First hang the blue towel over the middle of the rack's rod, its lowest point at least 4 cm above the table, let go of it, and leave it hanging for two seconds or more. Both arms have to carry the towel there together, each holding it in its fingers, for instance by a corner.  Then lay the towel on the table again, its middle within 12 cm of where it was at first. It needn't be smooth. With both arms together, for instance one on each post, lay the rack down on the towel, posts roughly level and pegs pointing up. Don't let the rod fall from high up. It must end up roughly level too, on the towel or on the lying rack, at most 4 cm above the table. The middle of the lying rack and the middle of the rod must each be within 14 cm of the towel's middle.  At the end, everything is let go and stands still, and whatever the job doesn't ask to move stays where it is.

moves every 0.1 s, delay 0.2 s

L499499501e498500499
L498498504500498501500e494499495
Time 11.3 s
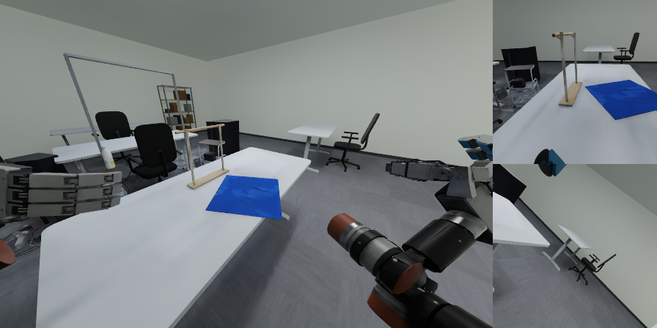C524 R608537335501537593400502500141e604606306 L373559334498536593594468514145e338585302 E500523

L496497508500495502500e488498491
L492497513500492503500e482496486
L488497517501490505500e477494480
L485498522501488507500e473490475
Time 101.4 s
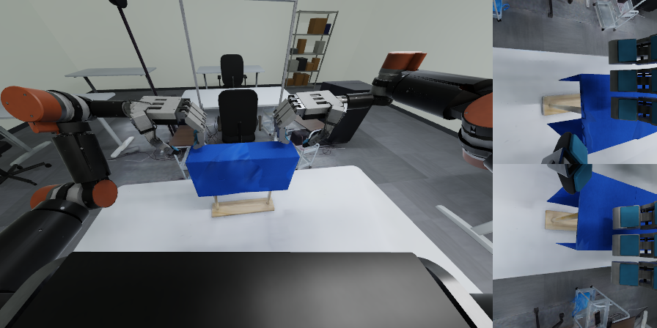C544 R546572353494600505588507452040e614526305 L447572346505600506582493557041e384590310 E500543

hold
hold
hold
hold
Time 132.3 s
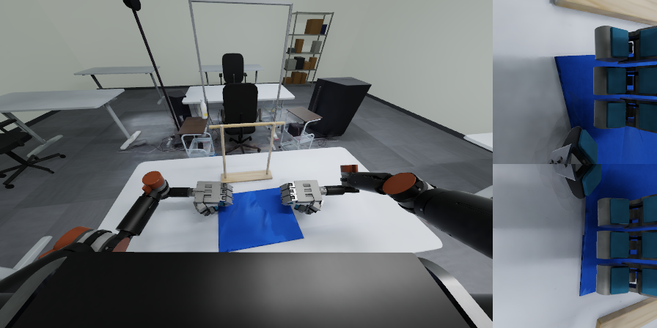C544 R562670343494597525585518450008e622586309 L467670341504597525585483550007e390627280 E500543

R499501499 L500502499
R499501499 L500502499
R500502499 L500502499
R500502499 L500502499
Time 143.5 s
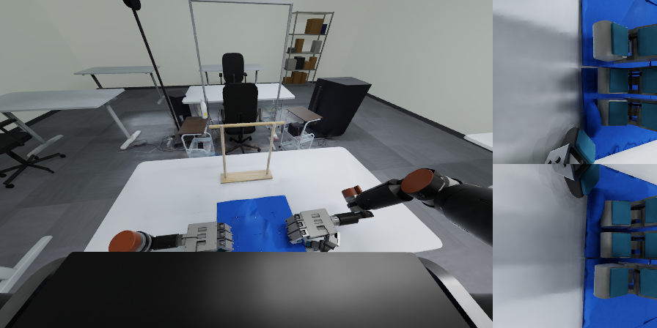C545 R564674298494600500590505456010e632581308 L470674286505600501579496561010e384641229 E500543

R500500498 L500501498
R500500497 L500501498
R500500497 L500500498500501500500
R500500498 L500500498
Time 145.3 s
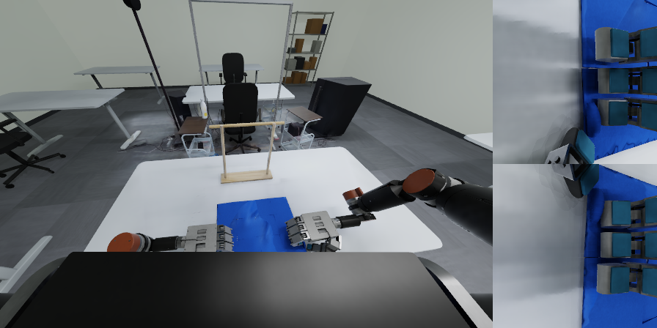C545 R564674295494600500589505456013e633581308 L470674284505600501579496561013e384641228 E500543

R499497500500500500509 L500497500500500500510
R500496500500500500508 L500497500500500500507
R500495500500500500513 L500495500500500500511
R500493500500500500510 L500493500500500500509
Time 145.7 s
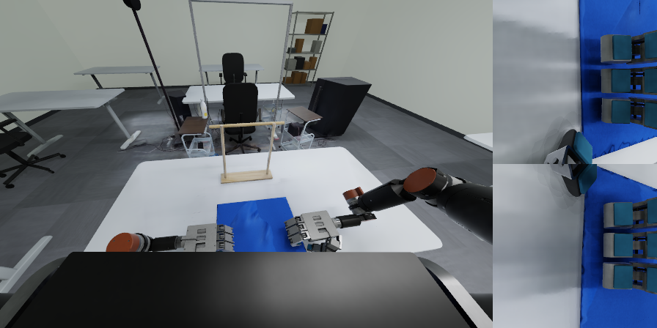C545 R564673295494600499590505456021e633579308 L470673284505600500579496561023e384641228 E500543

R500490500500501500514 L500490500500500500514
R500489500500501500510 L500488500500500500511
R500488504500500500514 L499488503500500500514
R499487507500500500511 L499488506500500500510
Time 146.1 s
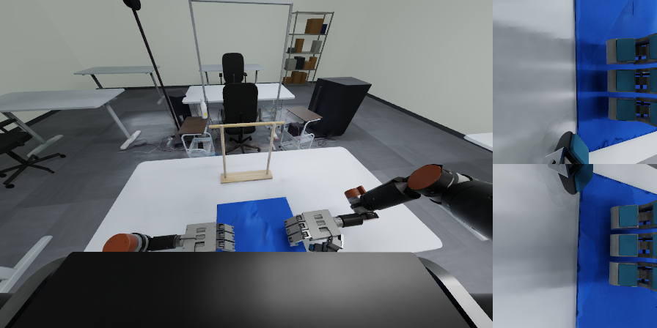C545 R564670295494600499589505455038e634576308 L470669284505600500579496561039e384641228 E500543

R499488507500500500506 L500487508501500500505
R499491505 L500490506
R499491505500500500510 L500491505500500500510
R500489506500500500510 L499489507500500500510
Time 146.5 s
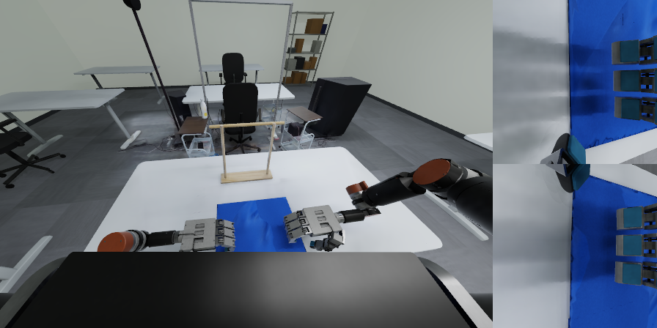C545 R564665297494600499589505455048e635572309 L470665286505600500579496561049e384641230 E500543

R500487507500500500505 L499487508501500500505
R499491506 L500490506e507500505
R499496503 L500496503e507500501
hold
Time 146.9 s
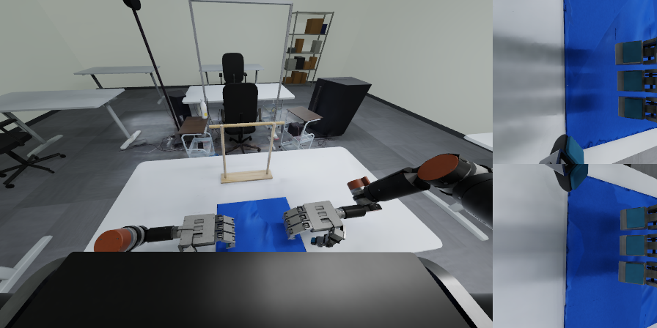C545 R564660300495600499589504455056e635568309 L470660289505600501579496561058e384641233 E500543

hold
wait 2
R500497504497501501500 L498496504496499498500
R500493509493503502500 L496493508493497496500
R500492511492504503500 L494492511493496495500
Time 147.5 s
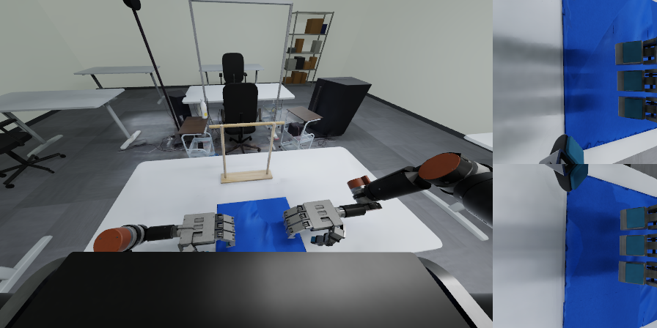C545 R564659300494600498589504455056e635567309 L470659289505600499579496561058e386641233 E500543

R501493511492504503505 L494492510493496495505
R501493511492504502505 L494492510493497496505
R500493511493503502500 L495492511493497496500
R500493510493503503500 L495493511494496496500
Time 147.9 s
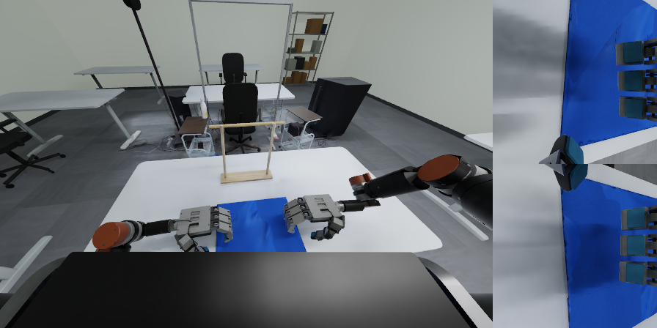C545 R564656305490598486586501450059e636569309 L467656293513599489576498565060e385641235 E500543

R500493510493504503500 L494493510493496496500
R500493511492504502500 L494492510493497495500
R500492511492503502500 L495491511493496495500
R500493510493503503500 L495492510493496496500
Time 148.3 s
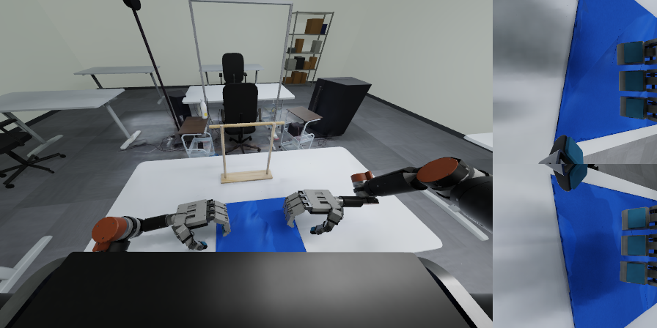C545 R564653309485596475583498445059e637571308 L465653297520596479572500569062e385641238 E500543

R500493510493504503506 L495493509494497496505
R501493510492504503506 L494492510493497496505
R501492511492504503500 L494492511493496495500
R500493510493503502500 L495493510494496495500
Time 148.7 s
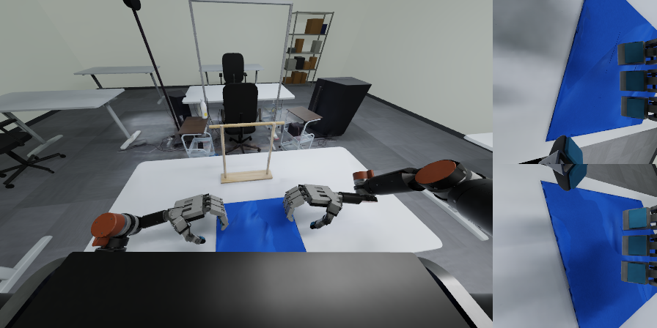C545 R564650313480592466581495442062e637573308 L463650301526592471569503572063e385641239 E500543

R500493510493503502500 L495493509493497496500
R500493511492504502500 L494492510492497496500
R500493511492504503500 L494491511493496496500
R500493510493503503500 L495492510494496496500
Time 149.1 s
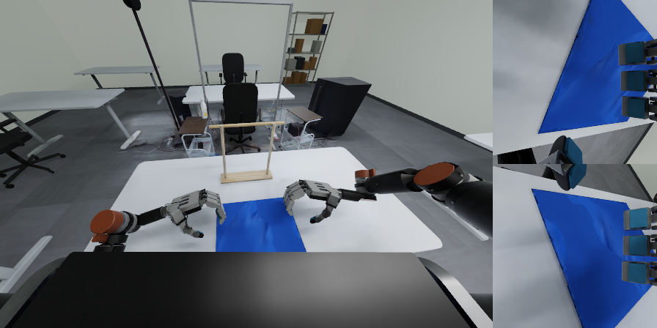C545 R564646318474585455578490438064e637575308 L461646306535585462565507576065e385640241 E500543

R500493509493503502506 L495493509493497496505
R500493510492504502506 L495492510493497495505
R501492511492504503500 L494492511493496495500
R501493510493504503500 L495492510493496496500
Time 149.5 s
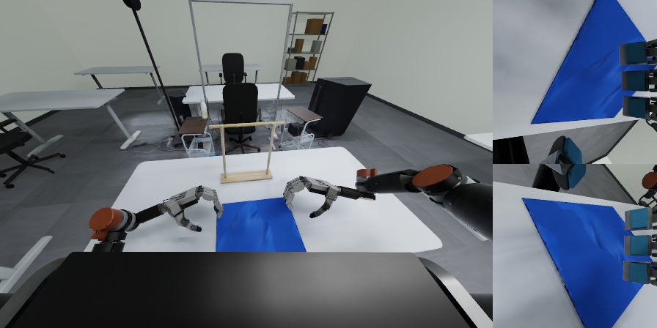C545 R564643322469578446575486435067e638577308 L458643310543578455561512578068e385640242 E500543

R500493510493504502500 L495493509493497496500
R500493510492503502500 L494492510493497496500
R501492511492503503500 L494492511493496496500
R500493510493504503500 L495493510494496496500
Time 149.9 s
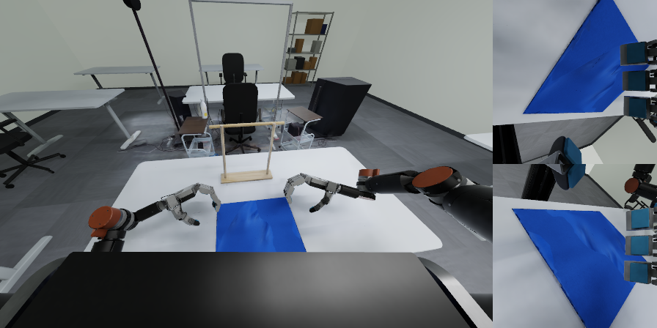C545 R564639327462570439572481433068e638578307 L456639314550570449558517580069e385640244 E500543

R500493510492504502506 L495493509494497496506
R501492510492503502506 L495492509493497495506
R501492510493503503500 L495492510493496495500
R500493510492504503500 L495493510493496496500
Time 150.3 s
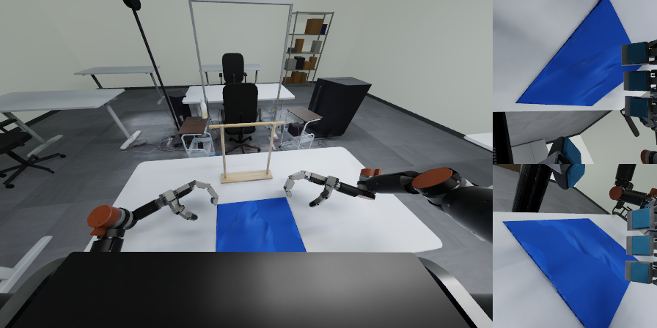C545 R565636331456560433569475432071e639579307 L454636318557561445555521581072e385640244 E500543

R500494510492504502500 L495493509493497496500e495500501
R500493510492503502500 L494492510493497496500e495500501
R500492510492503502500 L494492510493496496500
R500492510493504502500 L495492509494496496500
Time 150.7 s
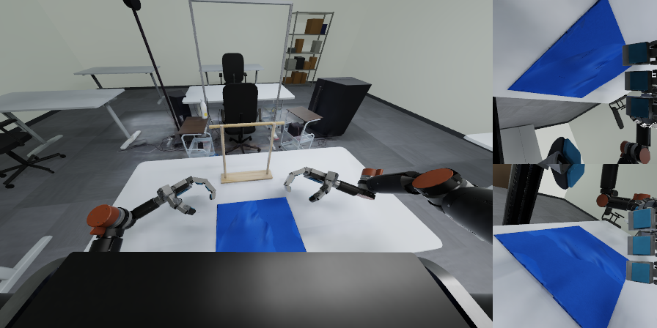C545 R565633335450550429567469432072e639579307 L452633322564550442553527581074e384640245 E500543

R500492510493504503506 L495493509493497496505
R501492510492504503506 L495493510493497496505
R501493510492504502500 L495492510493496496500
R500493510493503502500 L495492509493496496500
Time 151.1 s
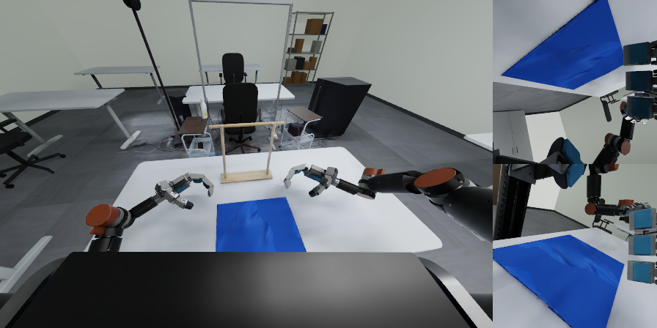C545 R565629340445539427564464432075e640578307 L449629327570539440550532580076e384640245 E500543

R500492510493503503500 L495493509494497496500
R500492510492504503500 L495492510493497495500
R500492510492504503500 L494492510493496495500
R501492510492503502500 L495493509494496496500
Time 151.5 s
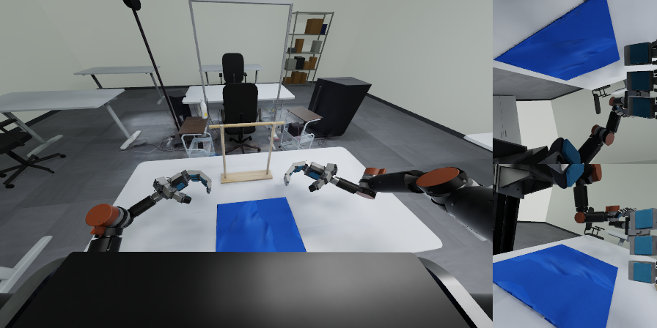C545 R565626344439528426562458434076e641577306 L447626331576528441548538579077e385640245 E500543

R501493510492503502505 L495493509493497496505
R500492510492504503505 L495492509493497496505
R500492510492504503500 L495492510493496496500
R500492510493503502500 L495492509493497496500
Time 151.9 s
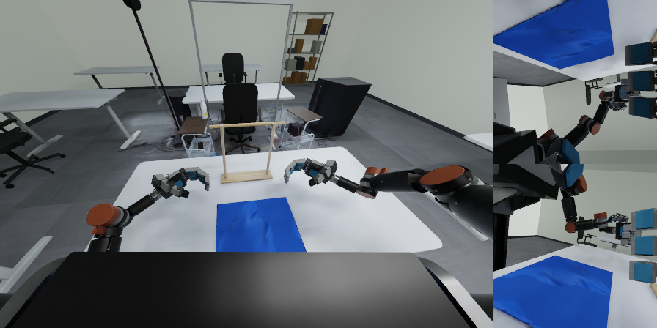C545 R565623348434516426560452436079e642576306 L445623335580516442547543577080e386640245 E500543

R500492510493503502500 L495493509494497496500e499500501
R501492510492503503500 L495492510494496496500
R501492510492504502500 L495493509493497496500
R500496505496502501500 L497496505496498498500
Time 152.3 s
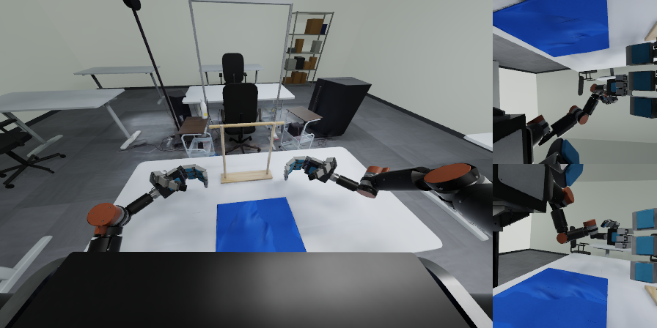C545 R565620353430505428559447439080e643573306 L442619339584504446546548575081e387639246 E500543

L500499501
hold
hold
hold
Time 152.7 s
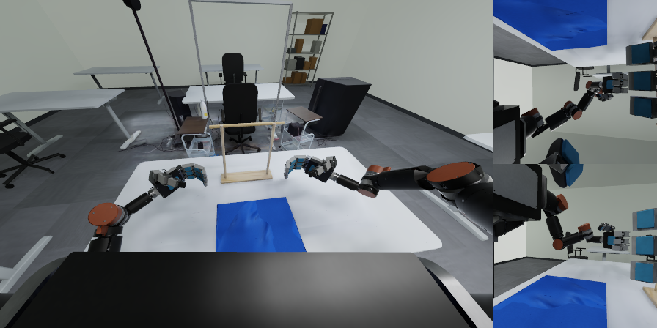C545 R565618355429500430559445440080e643572306 L441618341585500448545551573081e388639246 E500543

B503500500
B508500500
B513500500
B518499500
B520499500
B521499500
B521499500
